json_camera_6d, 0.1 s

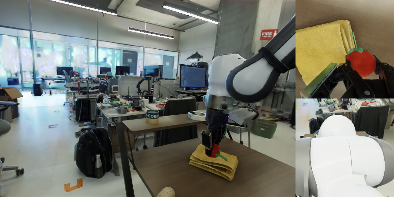R 244 196 544, -4 98 21, -78 10 -62, 44. Camera 371, 5 -98 -17
{"arm": {"position": [0.244, 0.196, 0.544], "rotation": [0.627, 0.188, -0.756, -0.778, 0.105, -0.620], "gripper": 0.044}}

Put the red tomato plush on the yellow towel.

{"arm": {"position": [0.251, 0.189, 0.578], "rotation": [0.635, 0.165, -0.754, -0.771, 0.074, -0.633], "gripper": 0.004}}
